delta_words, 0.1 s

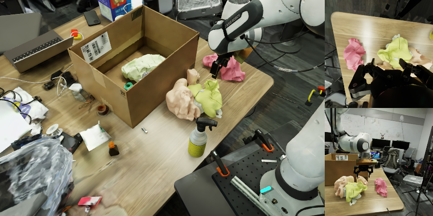R 257 791 781, 0 100 0, -61 0 -79, 84. Camera 952, 0 81 59, 100 0 0

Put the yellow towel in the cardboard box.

R left 1 down 14 away 3 tipaway 0 close 1
